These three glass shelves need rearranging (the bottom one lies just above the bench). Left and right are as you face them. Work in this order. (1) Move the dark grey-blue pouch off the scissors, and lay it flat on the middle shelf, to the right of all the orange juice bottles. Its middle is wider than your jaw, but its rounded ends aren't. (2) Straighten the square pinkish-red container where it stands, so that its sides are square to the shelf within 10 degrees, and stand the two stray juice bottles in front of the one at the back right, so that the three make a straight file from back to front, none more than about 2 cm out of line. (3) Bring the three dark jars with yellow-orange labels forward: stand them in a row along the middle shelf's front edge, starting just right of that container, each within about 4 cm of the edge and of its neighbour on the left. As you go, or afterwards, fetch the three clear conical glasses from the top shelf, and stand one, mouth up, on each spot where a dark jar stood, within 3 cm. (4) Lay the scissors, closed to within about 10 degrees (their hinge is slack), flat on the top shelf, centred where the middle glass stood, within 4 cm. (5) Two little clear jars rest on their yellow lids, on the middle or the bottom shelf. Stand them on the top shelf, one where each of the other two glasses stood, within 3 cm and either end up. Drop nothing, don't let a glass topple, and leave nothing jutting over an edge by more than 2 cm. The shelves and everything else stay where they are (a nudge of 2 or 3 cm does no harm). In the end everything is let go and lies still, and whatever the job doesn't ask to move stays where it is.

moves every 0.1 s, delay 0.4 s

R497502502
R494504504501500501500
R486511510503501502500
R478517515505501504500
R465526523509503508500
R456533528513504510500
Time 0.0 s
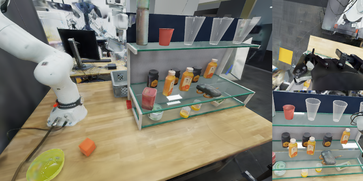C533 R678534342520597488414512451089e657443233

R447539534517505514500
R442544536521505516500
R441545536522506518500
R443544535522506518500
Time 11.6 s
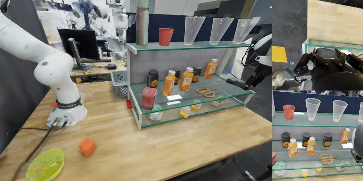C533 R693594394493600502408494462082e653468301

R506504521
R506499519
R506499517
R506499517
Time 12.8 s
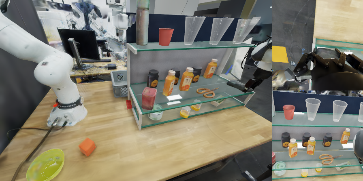C533 R703603401493600503408495462082e658478309

hold
hold
hold
hold
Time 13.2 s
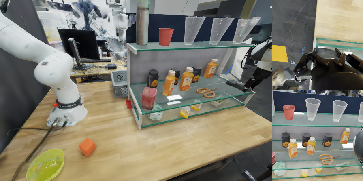C533 R703603403493600503408495461082e658479310

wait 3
R499499499500501500514
R499499499500501500507
R501496495500501500507
R503493492
R506486484
R509480476
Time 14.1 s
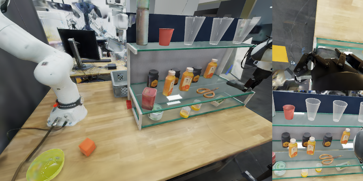C533 R703603403493600503408495461085e658479310

R502474469
R494471464500501500500
R474469459501502499500
R458469455501503498500
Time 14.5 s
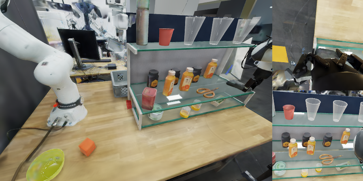C533 R704603402493600503408494462089e658478309

R439469450502505497500
R427469446502507497500
R419470444502509497500
R417471444503510497500
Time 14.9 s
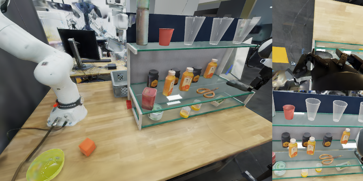C533 R702597395491600503407493463089e657471303

R416472447504511497500
R416474451504511498500
R416475456505512498500
R416477461505512498500
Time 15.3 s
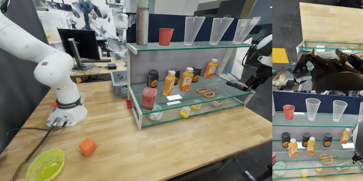C533 R680591385492600505405494468089e650459291

R415479466506512499500
R414481471506513499500
R414483475506513499500
R414484479506513499500
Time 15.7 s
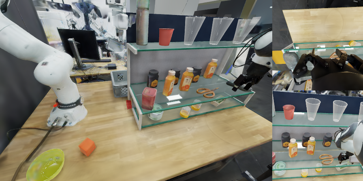C533 R653585375495600507402497478089e645450276

R414485483506513499500
R415487485506514499500
R415487488506514499500
R414487492506514499500
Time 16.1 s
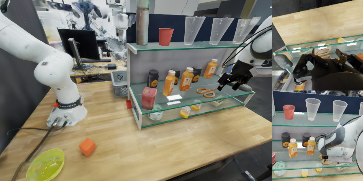C533 R629581368497599511401499488089e644447268

R414489494505513498500
R414492495504513497500
R413495497504512497500
R413496498504512497500
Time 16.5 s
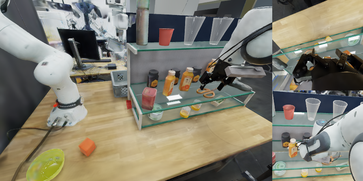C533 R597577363499599516400499502089e638447265

R412497499504512497500
R412497500504511496500
R412498502505510496500
R413498503505509496500
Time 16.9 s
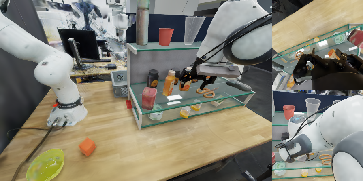C533 R570573359501598519401498514089e630449266

R423500505505508496500
R431501507504507497500
R448503510504506497500
R461504512504505497500
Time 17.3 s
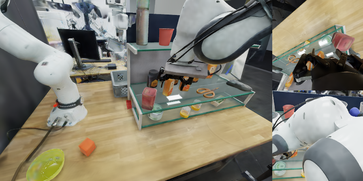C533 R543572356503598521403498523089e618455269

R477503511503503497500
R488501508503502498500
R494499506503502498500
R498497503503502498500
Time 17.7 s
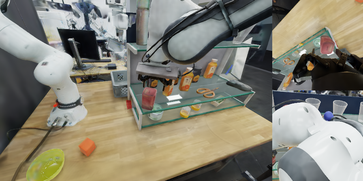C533 R523572355505597522404499528089e607463272

R499497502503502498500
R500497502503502498500
R500498501502501498500
hold
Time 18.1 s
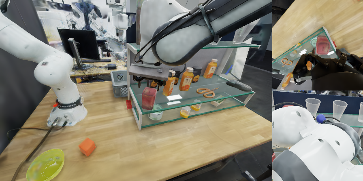C533 R519574357506597522404499529089e603466274

hold
R501500502
hold
hold
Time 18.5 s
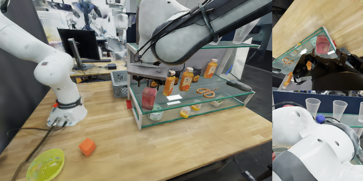C533 R518573357507597524405500531089e603467274

hold
hold
hold
R501505500
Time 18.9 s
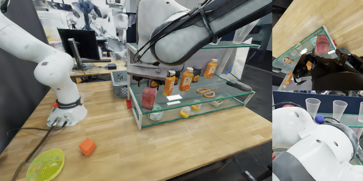C533 R519573358508597524405500531089e602467274

R502509500500501500500
R505523503500503500500
R506534505500504501500
R506542508501504501500
R504545509501503502500
R503537508
R502528507
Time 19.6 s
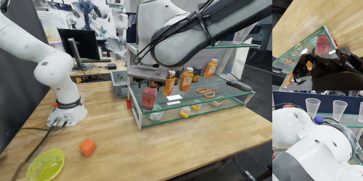C533 R520576358510597524405502532089e601468275

R500515504
R499506503
R498501502
R498499502
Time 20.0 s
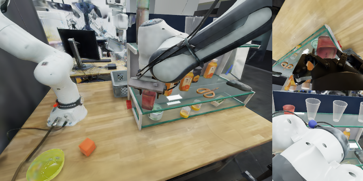C533 R522588360511596524406502535089e598473277

R498499502
hold
hold
R501501498
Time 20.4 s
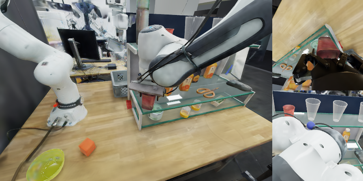C533 R522591361511596524406502535089e597474278

R501501496
R501501496
R501500497
R502499498
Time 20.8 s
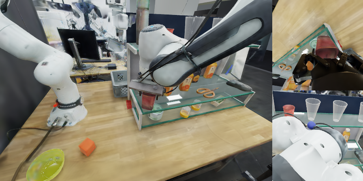C533 R521591362510596525407500536089e597474278

R502498499
R502498499
R501498499
R501498499
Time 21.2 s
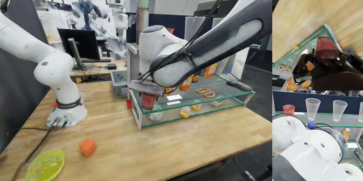C533 R521591361509597524406500535089e598474278

hold
hold
hold
hold
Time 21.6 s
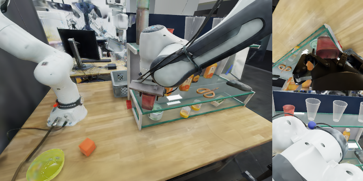C533 R521591361509597524407500536089e598474278

hold
R499500500500500500460
R499500500500500500460
R499501501500500500460
R500501501500500500460
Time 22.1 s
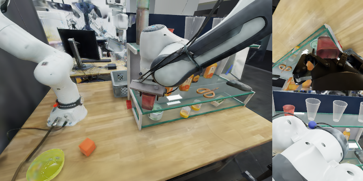C533 R522591361509597524407500536089e598474278

R500499500500499499460
R500497500500499499460
R500497500500494499460
R500496500500489499490
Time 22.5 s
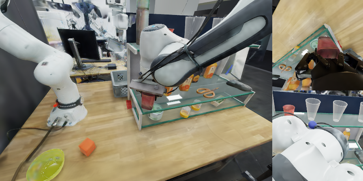C533 R521590361509597524407500535071e598474278

R500495500500482499490
R500495501500477500490
R501495501500471500490
R502495502500467500490
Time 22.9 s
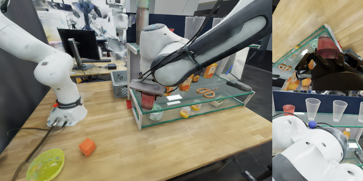C533 R521590361509597525406500534070e598473278

R502495501500468499490
R503496501500470499490
R502496500501474499490
R502496500501478500490
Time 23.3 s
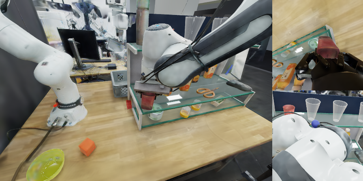C533 R520590361503597526401500512070e600472279

R501499501501485500490
R502502501501489500490
R502502502501493499490
R502502502501495499490
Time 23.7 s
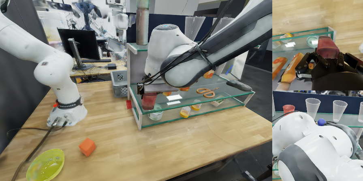C533 R520590361497597525401500487069e604470281

R503502502500497499490
R503502503
R503502503
R503502503
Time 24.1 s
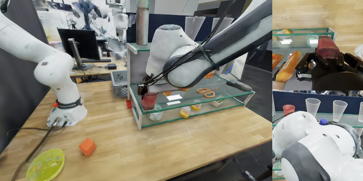C533 R520590361493597525403499476069e605470282

R503502503
R503502502
R502501501
hold
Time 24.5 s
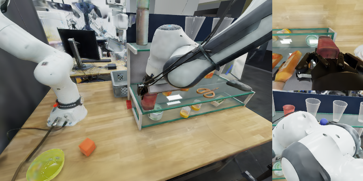C533 R520590361493597525403499475069e605470282

hold
hold
hold
hold
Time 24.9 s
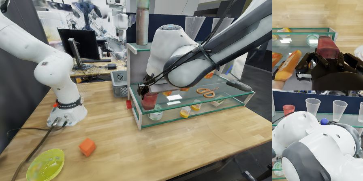C533 R520590361493597525404500473069e605470282

R500501500500500500520
R500502500500500500520
R501496499500500500520
R500489498500500500513
R498473496
R499460492
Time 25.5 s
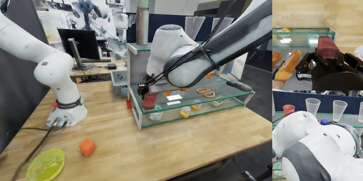C533 R521590361493597525404500473073e605470282

R500455490499502501500
R501455487497504501500
R503460486492510504500
R504465486487516506500
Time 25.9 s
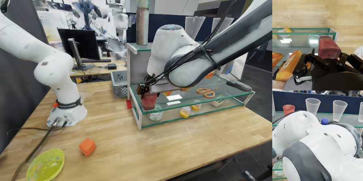C533 R521590361493597524404500473089e606469282

R508468489483522509500
R510469491480527511500
R512471494478530512500
R513472496477532512500
